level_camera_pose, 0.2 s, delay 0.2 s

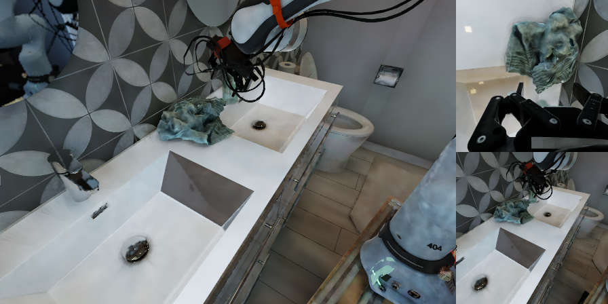R -16 348 730, -36 90 24, -76 -43 49, 88. Camera 647, 0 65 76, 100 0 0
R496587433464590524424457549088

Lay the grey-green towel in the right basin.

R493587433463589526427455551088
